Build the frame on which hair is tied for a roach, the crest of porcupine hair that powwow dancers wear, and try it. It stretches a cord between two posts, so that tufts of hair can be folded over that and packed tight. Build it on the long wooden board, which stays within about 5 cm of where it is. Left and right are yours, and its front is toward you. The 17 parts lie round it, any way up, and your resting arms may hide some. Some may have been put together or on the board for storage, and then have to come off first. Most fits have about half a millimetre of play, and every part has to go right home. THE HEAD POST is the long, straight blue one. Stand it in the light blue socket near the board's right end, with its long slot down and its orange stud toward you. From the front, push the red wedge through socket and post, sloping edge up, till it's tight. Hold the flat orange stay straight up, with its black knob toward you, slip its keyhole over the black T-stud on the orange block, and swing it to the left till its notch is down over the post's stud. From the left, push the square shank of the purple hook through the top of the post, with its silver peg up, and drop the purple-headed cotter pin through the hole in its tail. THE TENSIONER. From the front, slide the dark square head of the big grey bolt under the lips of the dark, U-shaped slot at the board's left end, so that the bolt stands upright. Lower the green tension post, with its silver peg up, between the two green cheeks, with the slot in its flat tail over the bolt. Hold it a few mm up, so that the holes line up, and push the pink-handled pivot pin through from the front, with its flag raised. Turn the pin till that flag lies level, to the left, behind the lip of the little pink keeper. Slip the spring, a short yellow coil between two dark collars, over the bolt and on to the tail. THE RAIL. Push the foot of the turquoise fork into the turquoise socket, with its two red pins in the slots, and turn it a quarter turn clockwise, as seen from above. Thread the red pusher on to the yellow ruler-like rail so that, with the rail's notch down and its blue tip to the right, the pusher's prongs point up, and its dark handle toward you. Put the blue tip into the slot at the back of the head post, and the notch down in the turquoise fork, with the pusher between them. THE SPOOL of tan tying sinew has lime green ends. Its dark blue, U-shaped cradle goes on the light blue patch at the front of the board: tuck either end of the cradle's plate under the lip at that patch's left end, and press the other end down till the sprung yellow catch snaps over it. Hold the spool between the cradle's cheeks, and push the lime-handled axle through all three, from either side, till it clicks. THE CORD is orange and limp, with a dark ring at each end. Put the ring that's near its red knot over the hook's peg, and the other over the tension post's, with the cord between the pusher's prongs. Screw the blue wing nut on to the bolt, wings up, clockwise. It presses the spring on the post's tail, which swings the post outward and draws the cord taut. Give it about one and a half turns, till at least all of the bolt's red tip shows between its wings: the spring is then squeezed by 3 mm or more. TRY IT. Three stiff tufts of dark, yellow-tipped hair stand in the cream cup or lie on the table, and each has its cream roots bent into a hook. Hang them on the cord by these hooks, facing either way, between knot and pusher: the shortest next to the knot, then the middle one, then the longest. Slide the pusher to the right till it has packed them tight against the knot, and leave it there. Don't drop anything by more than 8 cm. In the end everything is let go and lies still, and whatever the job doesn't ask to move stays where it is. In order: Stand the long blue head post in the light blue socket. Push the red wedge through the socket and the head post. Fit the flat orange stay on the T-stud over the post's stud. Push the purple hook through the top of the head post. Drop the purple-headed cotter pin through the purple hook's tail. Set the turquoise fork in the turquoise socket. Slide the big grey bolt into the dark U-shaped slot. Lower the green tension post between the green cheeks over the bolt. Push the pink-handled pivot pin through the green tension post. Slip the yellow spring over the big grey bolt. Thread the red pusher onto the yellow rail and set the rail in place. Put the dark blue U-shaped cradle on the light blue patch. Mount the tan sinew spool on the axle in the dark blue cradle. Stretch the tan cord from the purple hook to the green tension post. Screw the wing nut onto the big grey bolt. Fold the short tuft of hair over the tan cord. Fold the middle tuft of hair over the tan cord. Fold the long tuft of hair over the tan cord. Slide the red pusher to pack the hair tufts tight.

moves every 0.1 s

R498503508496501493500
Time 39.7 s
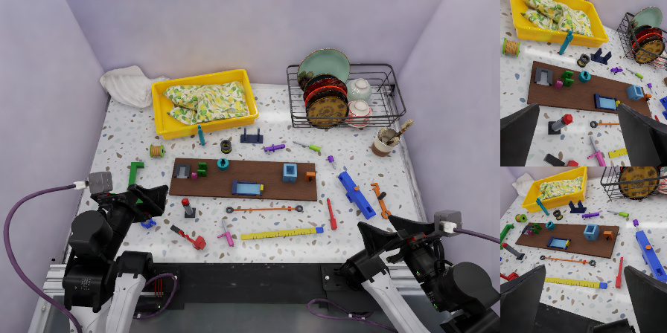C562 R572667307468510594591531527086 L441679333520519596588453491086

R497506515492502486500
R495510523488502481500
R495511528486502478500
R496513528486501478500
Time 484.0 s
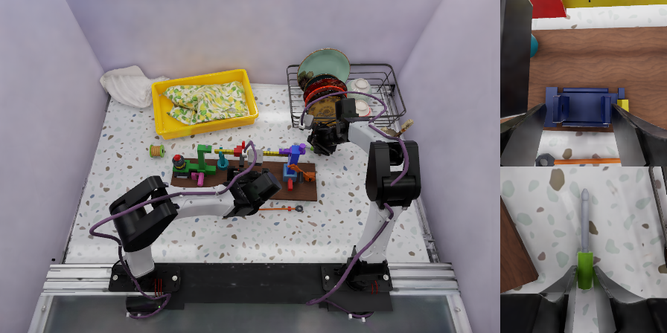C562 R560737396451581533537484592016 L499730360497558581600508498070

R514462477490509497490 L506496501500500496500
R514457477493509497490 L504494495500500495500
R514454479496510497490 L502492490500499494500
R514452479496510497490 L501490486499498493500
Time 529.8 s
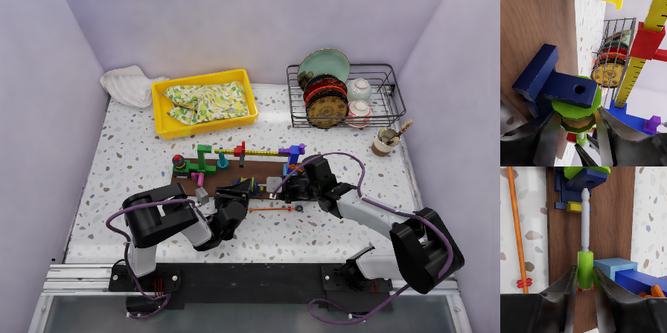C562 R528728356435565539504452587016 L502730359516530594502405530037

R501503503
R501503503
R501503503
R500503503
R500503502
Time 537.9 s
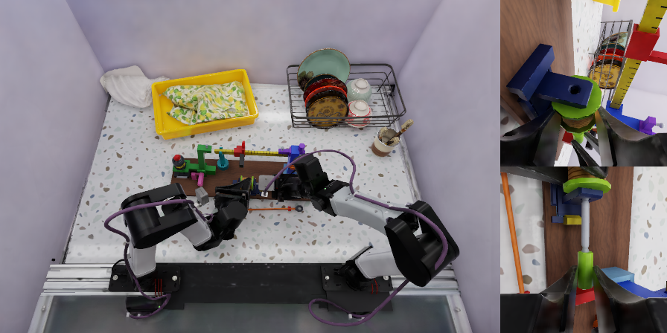C562 R524728357437567540504452587016 L502729360515530594500405530036

R493501501500498502490
R493501501500498502490
R493501501500498502490 L500502500
R494501501 L500502500
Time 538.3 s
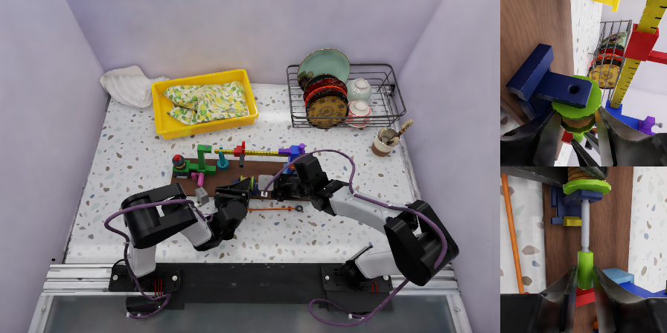C562 R523728357437566540504452587016 L502728360515529594499405530037

R495501501 L500502499
R495501501 L500502500
R495500500 L500502500
R496499499
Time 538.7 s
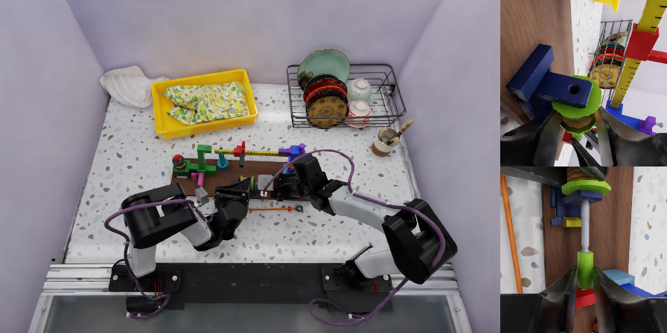C562 R523729357437566540504452587016 L502729360515529594500405530037

R496499499
R496499499
R496499499
R496499499
R496499499
R496499499
R496499499
R496499499
R495499499
R494499499 L501502500501499499490
R493499499
R493498499
R491498499
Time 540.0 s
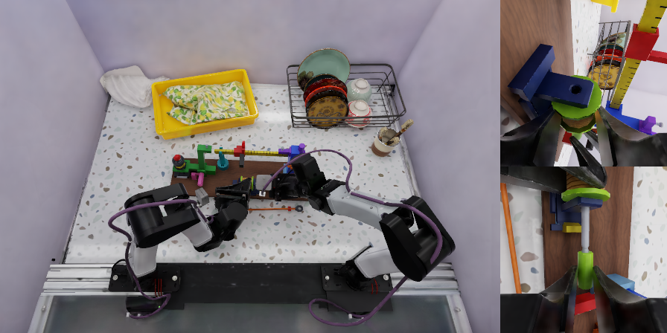C562 R521729358436566539504452587016 L502729360514528595499404529037

R492498499
R492498499
R491498499
R493498499
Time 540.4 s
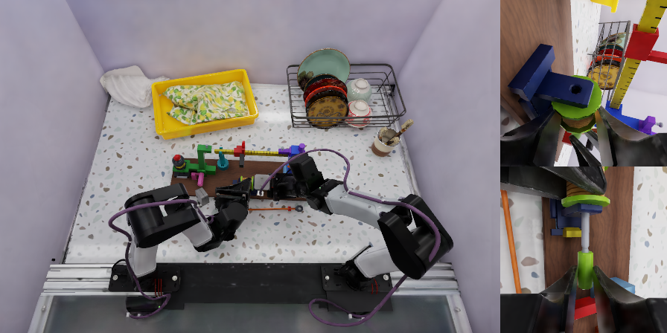C562 R520729358436566539505452588016 L502729360514528595499404529037

R493498499
R494498499
R494498499
R494498499
R494498499
R494498499
R494498499
R494498499
R494498499
R494498499
R494498499
R494498499
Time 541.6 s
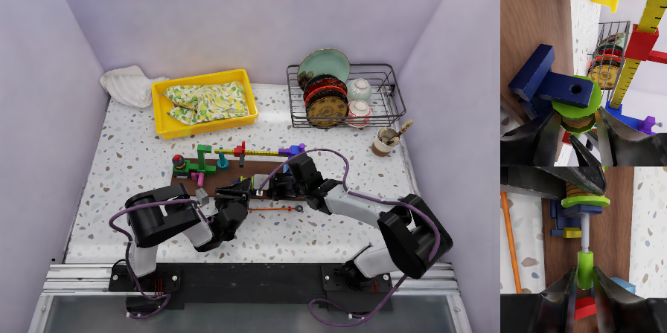C562 R520729358436566540505452588016 L502729360514528595499404528037

R494498499 L500500500500500500514
R494498499 L500500500500500500511
R494498499 L500500500500500500509
R494498499 L507500497499505500500
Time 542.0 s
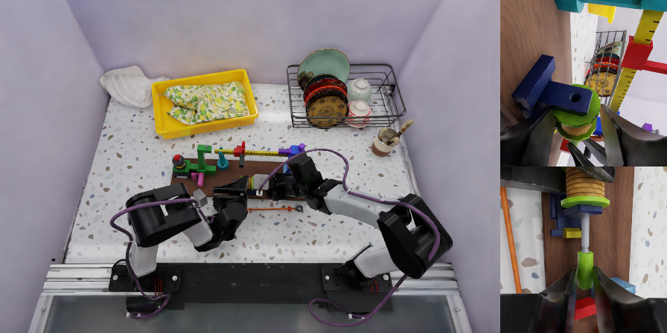C562 R520729358436566539505452588016 L499729361509527596497404527047

R494498499 L507498489499506501500
R494498499 L506497482499505501500
R494498499 L505493474499509502500
R494498499 L504488469499512502500
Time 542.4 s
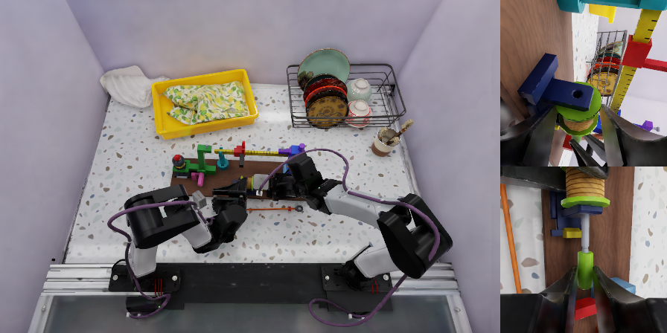C562 R520729358436566539505452588016 L498729358510527596499404528047

R494498499 L502487468499513503500
R494498499 L502488470500512504500
R493498499501500500490 L502494472500511509500
R491499499500501500490 L499500473500509513500
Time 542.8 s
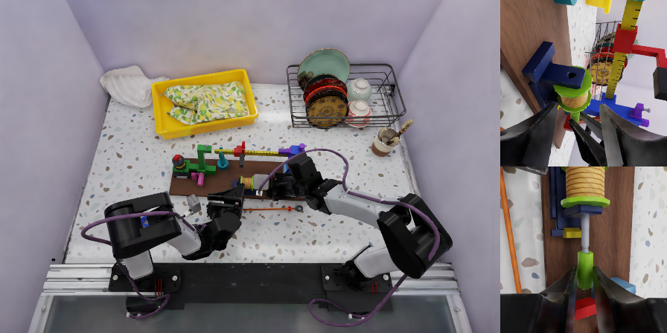C562 R520729358437567540505452588016 L496725351514527595503404527047

R488499499 L496503474501509517500
R486498499 L492505473501509520500
R483497498 L489506472501510524500
R481496498501498502490 L488505472501512527500
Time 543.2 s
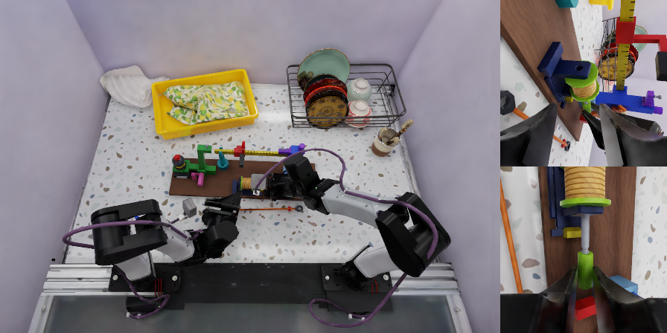C562 R520730358440569541507453588015 L493726346513527595516405525047

R478495498501497503490 L489505473500514529500
R476495499501496504490 L488507474499515531500
R474495498501495505490 L489509476498517532500
R472494498502494506490 L488511478497518533500
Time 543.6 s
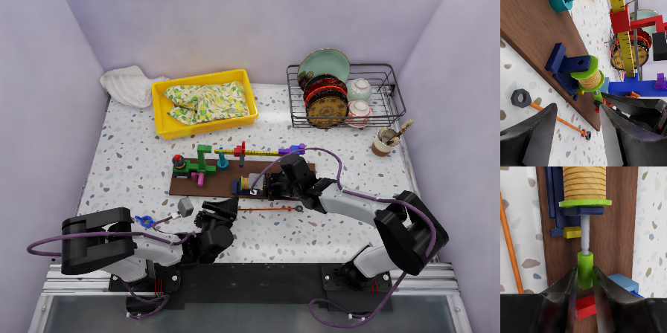C562 R520731358444571542508453588015 L489724341515528595540411520047

R469494498502494506490 L488513480495520534500
R467493498502493507490 L491514480494522534500
R465493498502493508490 L493515480492525533500
R463493499502492509490 L495514481491526532500
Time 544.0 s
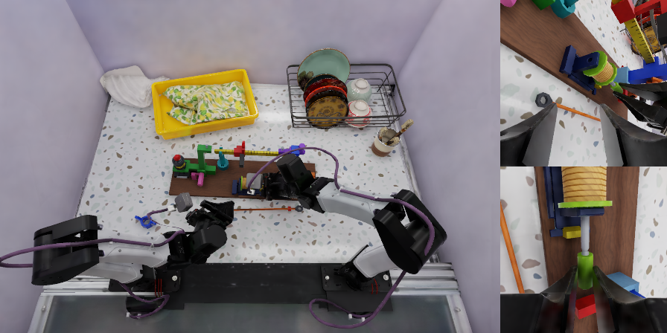C562 R520731358447573543508454588015 L484723338518534592564424515047

R460493498503491510490 L496512483490526530500
R459492498503490511490 L499509483490526527500
R458492498503490511490 L504506484491524521500
R458492498503489512490 L508500485492524517500
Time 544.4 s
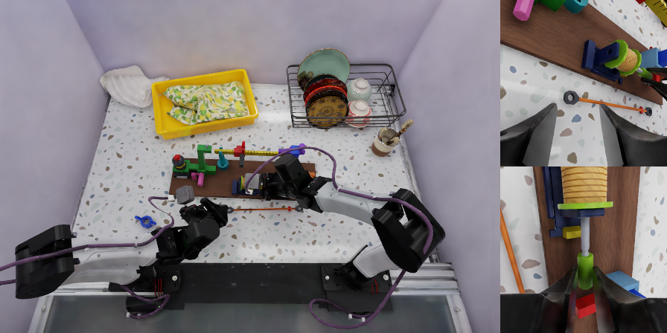C562 R520731358450574544508453588015 L479726337521544587581443510047

R458492498502489513490 L509498485492524515500
R458492498503489513490 L509495486493524514500
R458491498503489514490 L511493487494521509500
R458491498503489514490 L513495488495517505500
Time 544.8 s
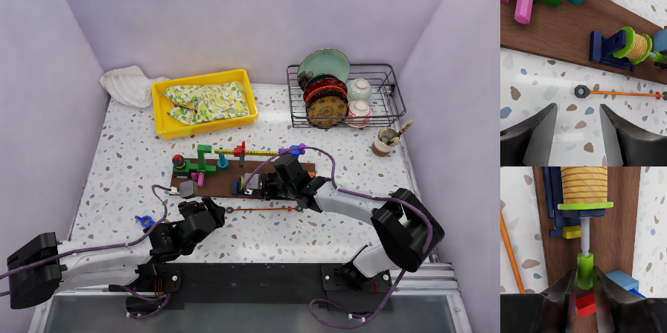C562 R520731358450575544508453588015 L477726336524551583589454503047

R458491498503488514490 L515496488496514502500
R458491498502488514490 L516495490497512500500
R458491498502488514490 L517493492497511498500
R458491498503488514490 L518491492498510497500
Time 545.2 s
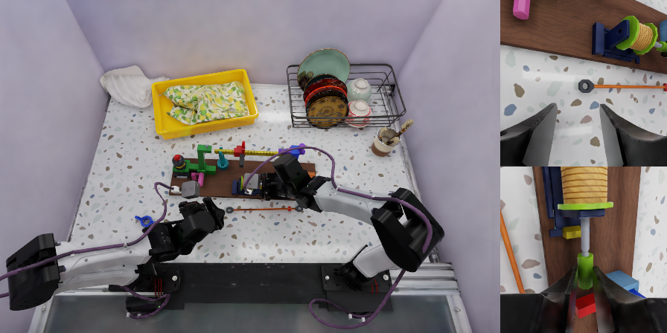C562 R520731358450575544508453588015 L477726334526553581590457499047

R458491498503488514490 L516492493498509496500
R458491498503488514490 L512494494499506497500
R458491498503488514490 L508497496499504498500
R458491498503488514490 L505498497
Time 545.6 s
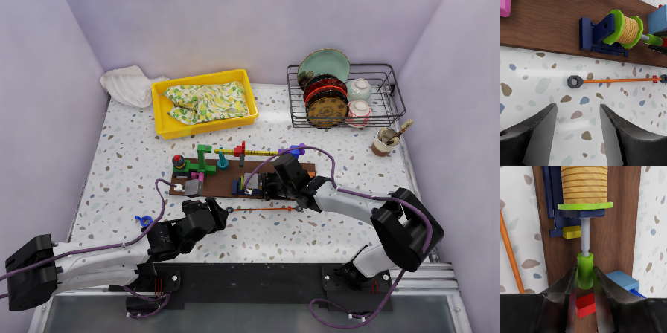C562 R520731358450575544508453588015 L480725333531554578589455495047

R458491498503488514490 L503499499
R458491498503488514490
R458491498503488514490
R458491498503488514490
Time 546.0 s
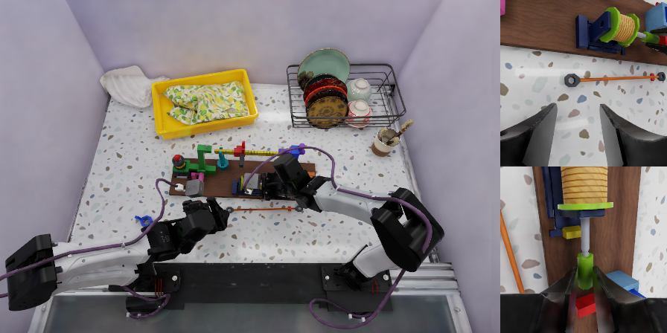C562 R520731358450575544508453588015 L480725333532554578589455494047

R500500500500500500490 L500500500
L500500500500500500500
hold
R498500499
R498500499
R498500499500500499490
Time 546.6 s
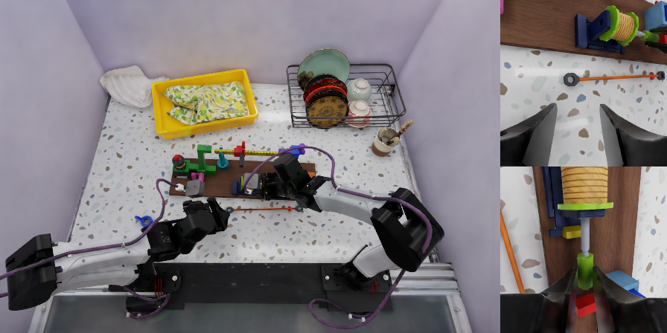C562 R520731358451575544508454588015 L481725333533554578589455494047

R499499499500500497490
R499499499500501495490
R499498499500501495490
R499498499500501494490
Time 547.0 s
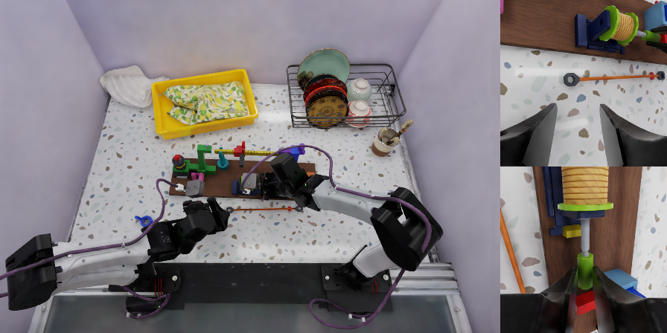C562 R520731358454577544507454588015 L481725333533554578589455494047

R499497499500501495490
R498497499500501495490
R498497499500501496490
R497498499500501497490
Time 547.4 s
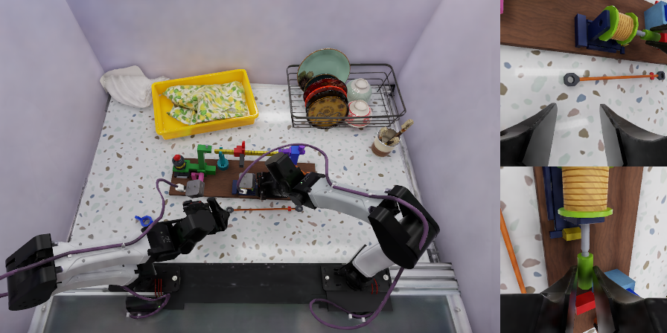C562 R519730358456579544505454589015 L481725333533554578589455494047

R497498499
R498498499
R500498500
hold
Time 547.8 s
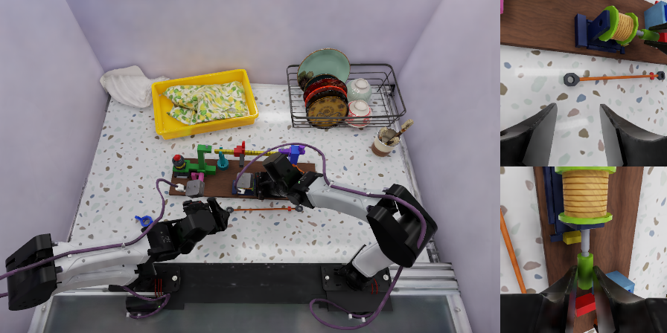C562 R518730358457579544505454589015 L481725333533554578589455494047

R502499499
R502498499
R502498500
R502499500
R502499500
R502499500
R502499500
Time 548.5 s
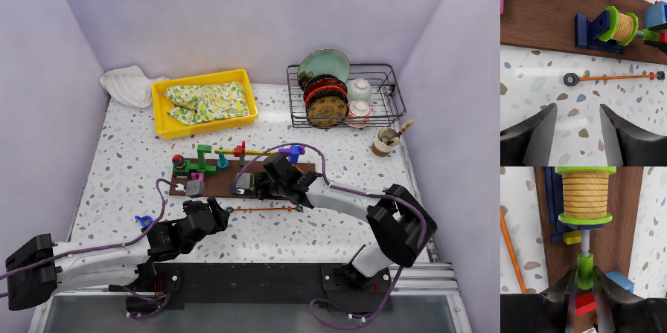C562 R517730358457579544505454589015 L481725333533554578589455494047

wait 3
R500500500
R499500500
R497500500
R495499501500500499490
R494499501
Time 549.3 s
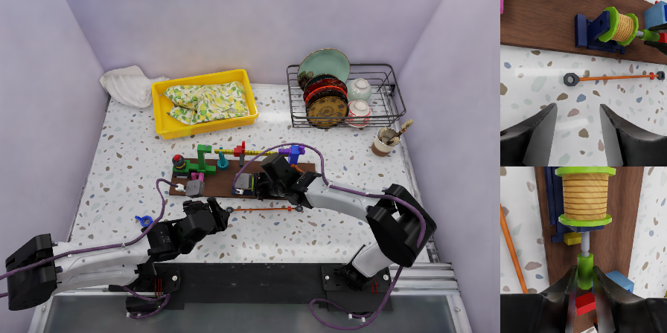C562 R517730358458580544505454589015 L481725333533554578589455494047

R493499501
R493500501
R493500501
R493500501
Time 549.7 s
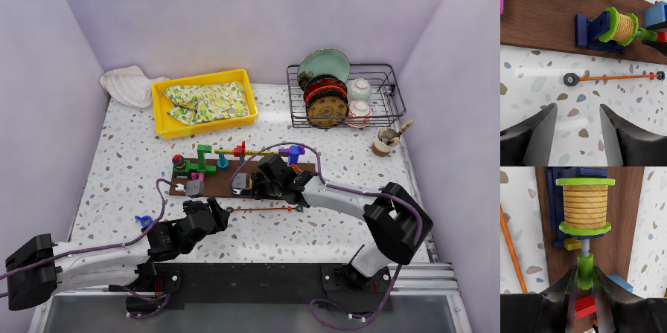C562 R515729358459580544504454589015 L481725333533554578589455494047

R493500501
R493500501
R493500501
R493500502
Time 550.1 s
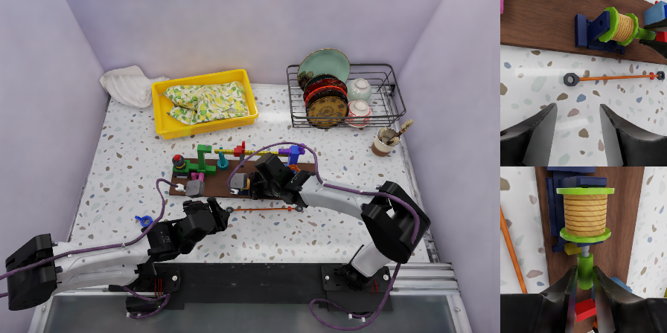C562 R514729358459580544504454589015 L481725333533554578589455494047

R493500502
R492500502
R492500502
R493500501
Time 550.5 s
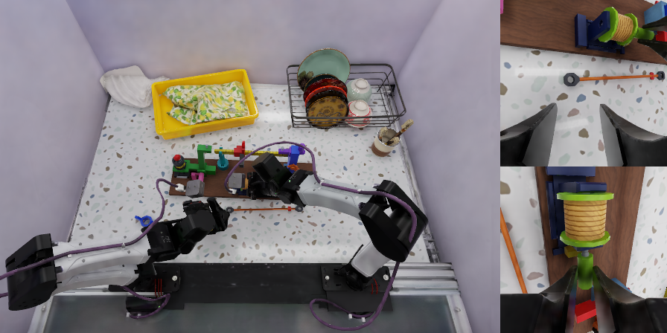C562 R513729358460581544504454589015 L481725333533554578589455494047

R493500501
R494500501
R494500501
R494500502
R494500501
R494500501
R495500501
R495500501
R495500501
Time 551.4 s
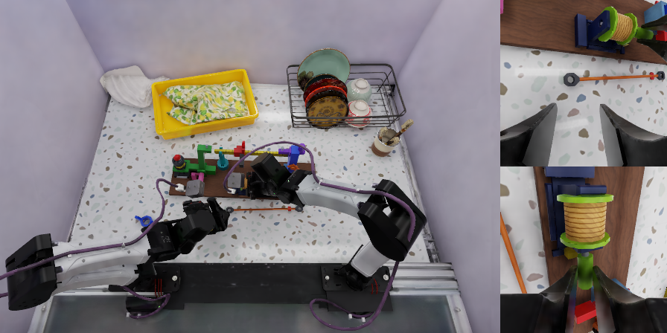C562 R512730358460580544505454589015 L481725333533554578589455494047

R495500501
R496499501
R496500501
R496500500
R496499501
R496499500
R497500500
R497499500
R497499500
R497500500
R497499500
R497500500
R497500500 L493503494497506504500
R497500500 L486505488494512508500
R497500500 L479504485492518510500
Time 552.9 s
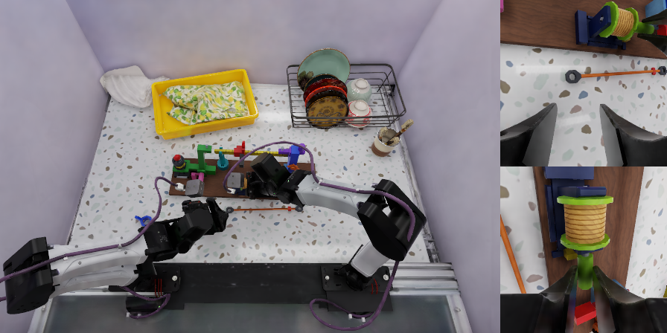C562 R512730358460580544505454588015 L479724332535556575589456491047

R497500500 L474503483492521511500
R497500500 L472504482493526513500
R497500500 L472504480494529514500
R497500500 L474502482496531514500
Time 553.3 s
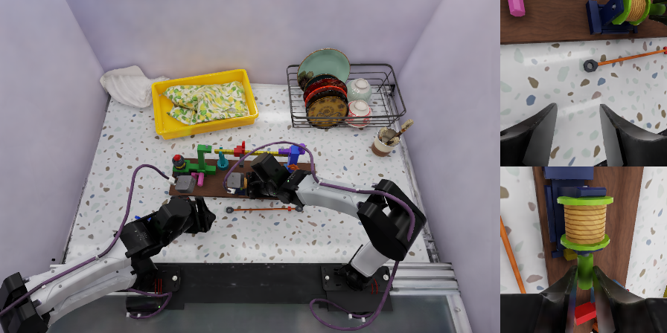C562 R512730358460580544505454588015 L469723330541562567590463478047

R497500500 L478499484498533513500
R498500500 L482497488500534512500
R498500500 L485496490501534511500
R498500500 L489495491501534510500
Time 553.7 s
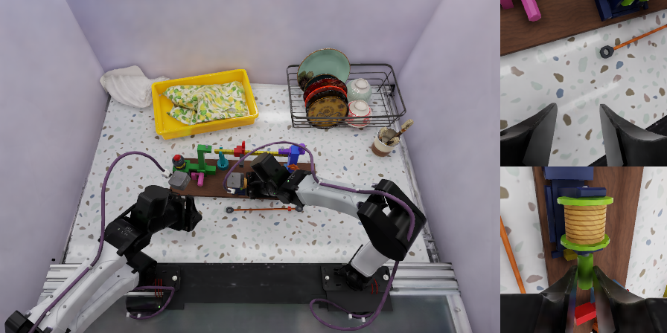C562 R512730358460580544505454588015 L460721331547566558587473460047

R497500500 L492494493501534509500
R496500500 L495494494500534508500
R494500500 L496494494500533507500
R493500500 L499493494500533506500
